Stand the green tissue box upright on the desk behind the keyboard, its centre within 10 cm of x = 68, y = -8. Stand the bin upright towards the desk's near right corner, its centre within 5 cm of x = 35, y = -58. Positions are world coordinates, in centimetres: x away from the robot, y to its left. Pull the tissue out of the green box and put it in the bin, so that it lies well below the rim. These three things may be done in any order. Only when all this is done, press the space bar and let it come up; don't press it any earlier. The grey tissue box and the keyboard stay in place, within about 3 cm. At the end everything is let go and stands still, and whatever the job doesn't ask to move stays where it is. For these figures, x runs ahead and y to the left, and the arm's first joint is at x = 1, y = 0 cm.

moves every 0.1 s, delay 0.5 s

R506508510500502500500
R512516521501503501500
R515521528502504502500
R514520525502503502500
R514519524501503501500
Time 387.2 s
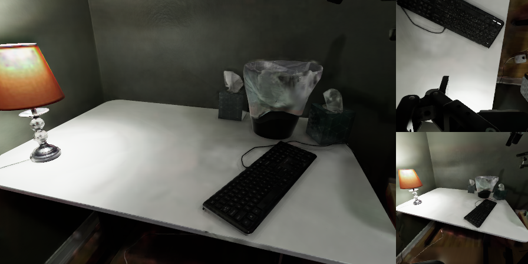C526 R552498359478595524469516406088e676453298

R514519526501503501500
R515520526501503502500
R514519525501503502500
R514519525501503502500
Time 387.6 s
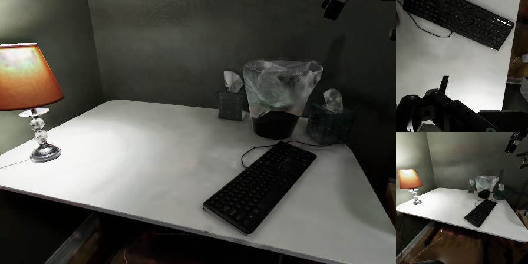C526 R556504368479594526464517408088e677454296

R514519526502504501500
R514520526502504501500
R514520526501503501500
R513519526501503501500
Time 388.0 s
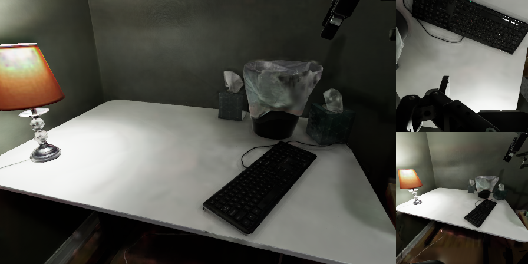C526 R562512378478594528459517410088e676455294

R513519526501503501500
R513520526502504501500
R514520526501504502500
R514520526501503501500
